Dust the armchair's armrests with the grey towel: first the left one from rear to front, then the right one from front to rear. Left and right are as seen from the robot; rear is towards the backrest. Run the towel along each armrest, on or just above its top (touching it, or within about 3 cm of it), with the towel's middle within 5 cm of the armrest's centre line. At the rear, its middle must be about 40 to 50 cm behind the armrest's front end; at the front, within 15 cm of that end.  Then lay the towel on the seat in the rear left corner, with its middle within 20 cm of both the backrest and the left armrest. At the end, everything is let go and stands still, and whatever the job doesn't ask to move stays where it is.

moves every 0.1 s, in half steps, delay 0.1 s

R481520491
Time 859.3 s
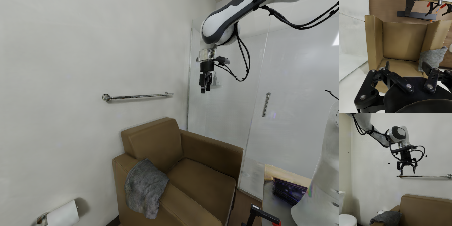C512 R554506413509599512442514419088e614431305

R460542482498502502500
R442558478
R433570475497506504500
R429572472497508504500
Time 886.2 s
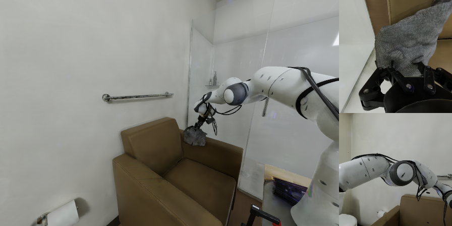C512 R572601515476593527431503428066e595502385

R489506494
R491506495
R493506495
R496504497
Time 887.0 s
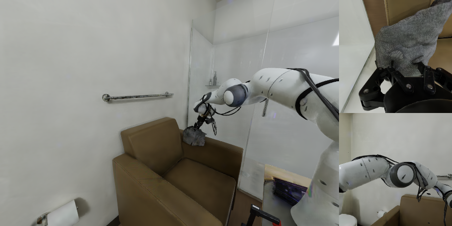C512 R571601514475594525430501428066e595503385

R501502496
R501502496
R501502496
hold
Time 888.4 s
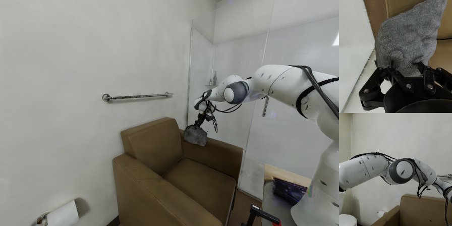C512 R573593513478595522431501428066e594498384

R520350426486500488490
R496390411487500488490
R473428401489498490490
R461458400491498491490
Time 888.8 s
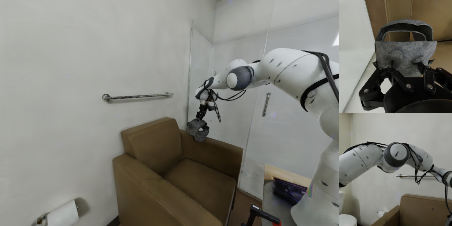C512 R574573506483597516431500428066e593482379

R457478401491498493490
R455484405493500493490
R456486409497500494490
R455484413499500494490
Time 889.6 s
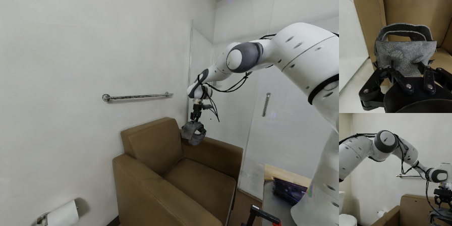C512 R557573480491600505431498428066e583466366

R452490425501498494490
R452496427501500494490
R451504429503500494490
R451508433503500494490
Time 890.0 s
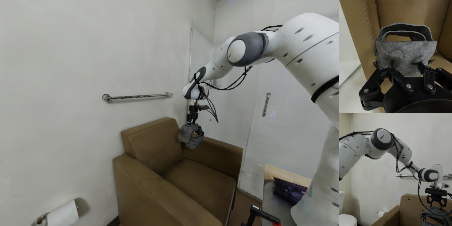C512 R548574468496600501431498428066e579462360

R452516437503498494490
R452522441503498494490
R453526445505498495490
R453532449505498497490
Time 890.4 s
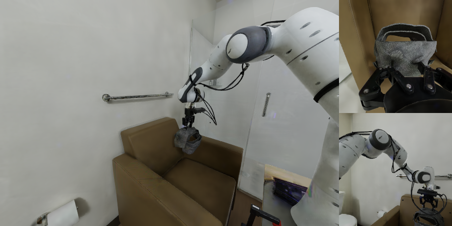C512 R539579458500600499430499428066e574461356

R450536451505498497490
R450540455505498497490
R447546458505498497490
R445552460505498497490
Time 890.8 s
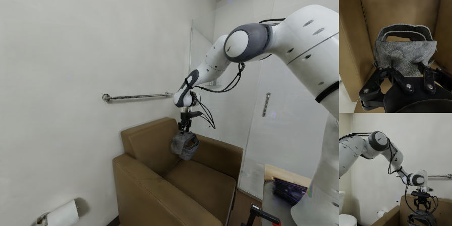C512 R531587447504600498430501428066e569462353

R445554462503498496490
R442554464503498496490
R440554464503498496490
R438552467505498497490
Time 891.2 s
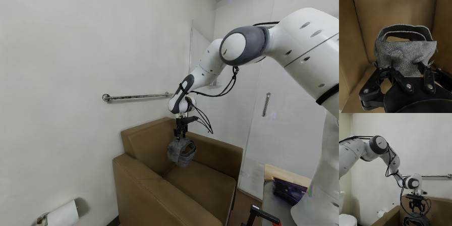C512 R524595439508600496430502428066e565465352

R436552469505496497490
R434554469504496499490
R433554471502496498490
R433556473502498498490
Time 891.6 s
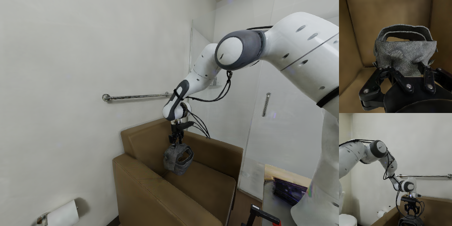C512 R517603430512599495431504428066e559469350

R431558476502498498490
R433560477502498498490
R438570483502498498490
R443578488503498496490
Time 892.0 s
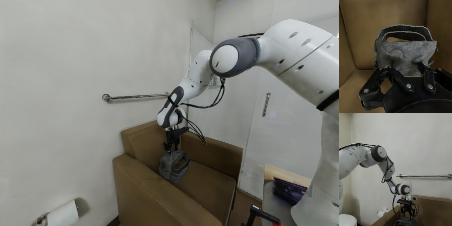C512 R509612423515599494431506428066e554475349

R448582495
R453586504500496498490
R460584511
R464576515502498500490
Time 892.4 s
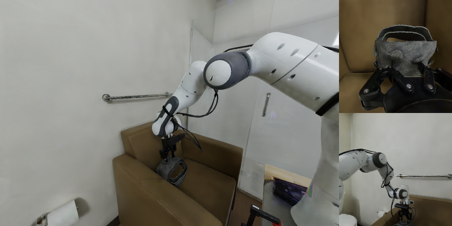C512 R504624419518598494431508428066e549484350

R470564516
R470544516
R472534516
R473528517501498504490
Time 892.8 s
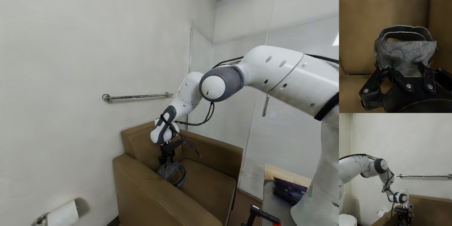C512 R503634419520598494432509428066e547493351

R476524515
R478524515
R480522513
R480522513
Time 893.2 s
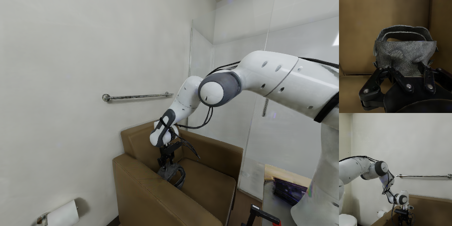C512 R502638419520598494432510428066e546497352

R480522511
R482520512
R484518510
R487518506
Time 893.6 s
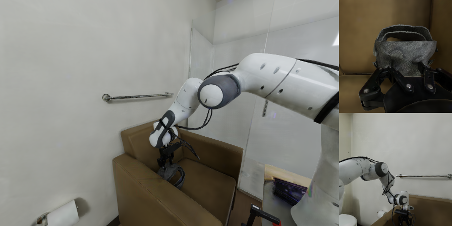C512 R501639420520598495432510427066e546498352

R487518506
R489518505
R490518503
R494518499
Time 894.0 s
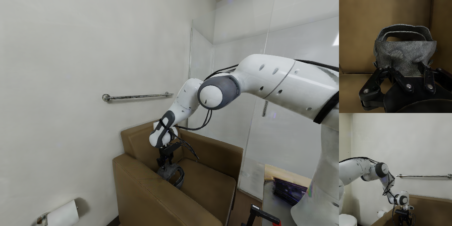C512 R500639421519598495432510427066e546499352

R494516497
R497516494
R497516494
R497516492
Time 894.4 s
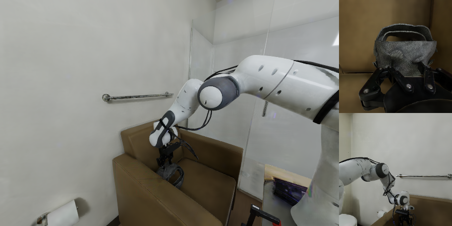C512 R500639422519598495432509427066e546500353

R497516492
R499516492
R499514492
R499514492
R499514492
R499514492498498502522
R499514492498498502522
R499514492498498502522
R499514494498498502521
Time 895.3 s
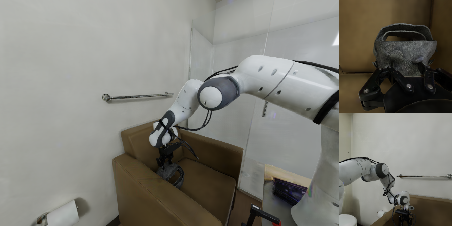C512 R500640421519598495432509427072e546500353

R496506499500498502511
R493494509
R492486511
R497488510
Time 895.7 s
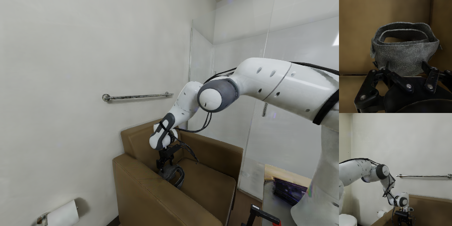C512 R500642420519598494432509427088e546502353

R499490506
R500492500
R500494498
R501494496
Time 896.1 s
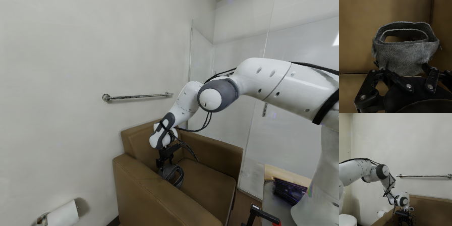C512 R499642421518598495432509427088e547501354

R503450494
R505406495
R524372487501500506500
R548352476500502512500
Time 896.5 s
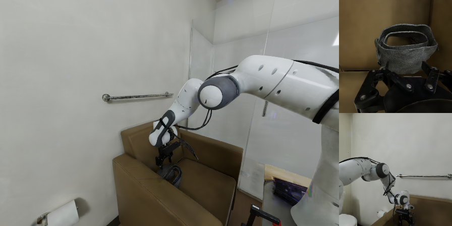C512 R498636423517599496432508427088e548497353

R571348465502502516500
R589352456503502523500
R588370449503502523500
R581386442501504522500
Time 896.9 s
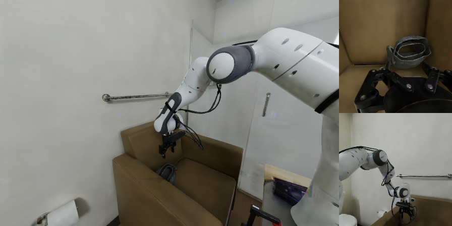C512 R505613423507600500432505427088e555475349

R558424447500504516500
R538456457498504512500
R521482467497504508500
R511498475497504506500
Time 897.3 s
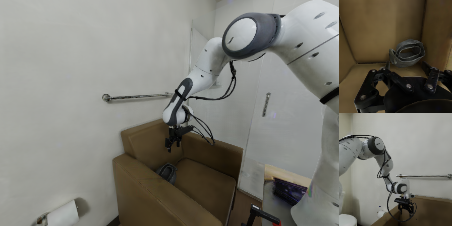C512 R511603419502600501432502427088e561462346

R508502485497504504500
R508502489
R505498493
R505496497
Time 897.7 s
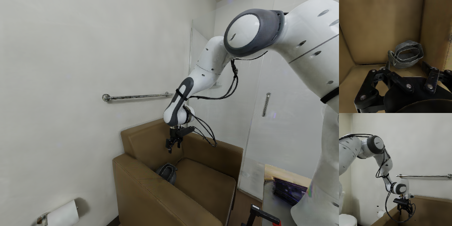C512 R512604417501600500431501427088e562461345

R502494498
R502496500
hold
hold
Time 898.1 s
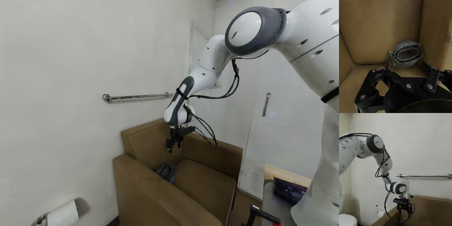C512 R512603417500600500431500428088e563460345

hold
hold
hold
hold
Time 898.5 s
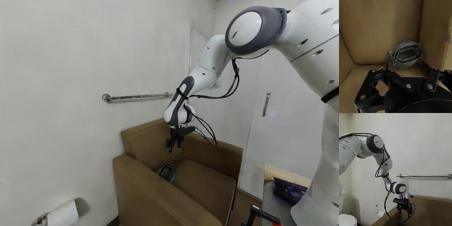C512 R512603417500600500431500428088e563460345

hold
hold
hold
hold
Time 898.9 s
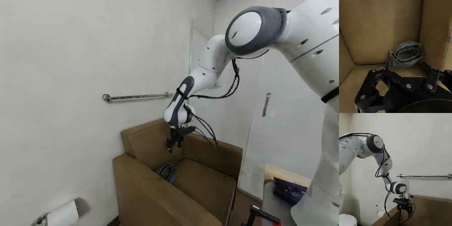C512 R512603417500600500431500428088e563460345

hold
hold
hold
hold
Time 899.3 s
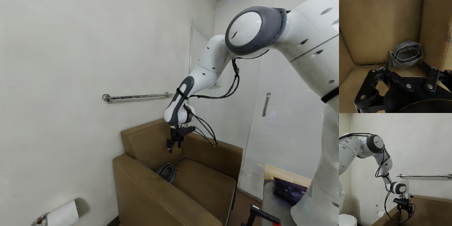C512 R512603417500600500431500428088e563460345

done
